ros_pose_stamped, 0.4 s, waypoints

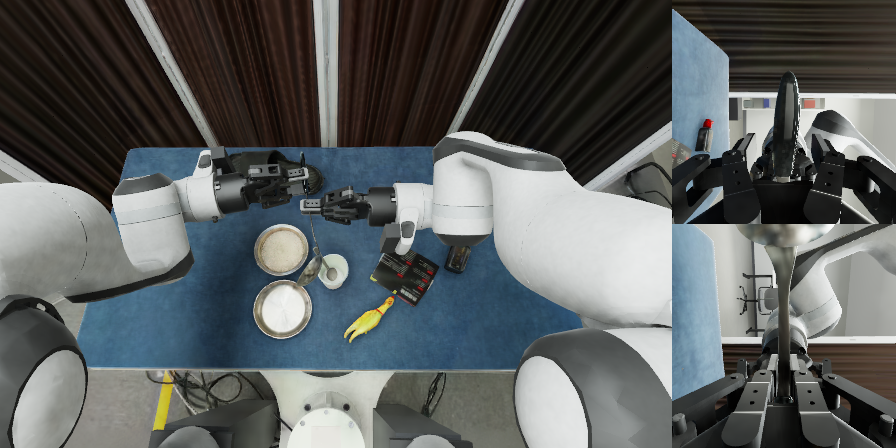R 475 6 267, -4 100 1, 0 -1 100, 10. L 528 29 267, 21 -98 -1, 0 -1 100, 50. Camera 194 -50 893, 37 1 -93, 3 -100 0
right_pose: {position: {x: 0.4746, y: 0.0060, z: 0.2673}, orientation: {x: 0.014, y: -0.705, z: -0.709, w: 0.015}}
right_gripper: {position: 0.0099}
left_pose: {position: {x: 0.5278, y: 0.0289, z: 0.2670}, orientation: {x: 0.705, y: 0.076, z: 0.075, w: 0.701}}
left_gripper: {position: 0.0498}

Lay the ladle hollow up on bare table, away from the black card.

right_pose: {position: {x: 0.4743, y: 0.0061, z: 0.2671}, orientation: {x: 0.014, y: -0.705, z: -0.709, w: 0.015}}
right_gripper: {position: 0.0002}
left_pose: {position: {x: 0.5250, y: 0.0293, z: 0.2666}, orientation: {x: 0.705, y: 0.076, z: 0.075, w: 0.701}}
left_gripper: {position: 0.0098}
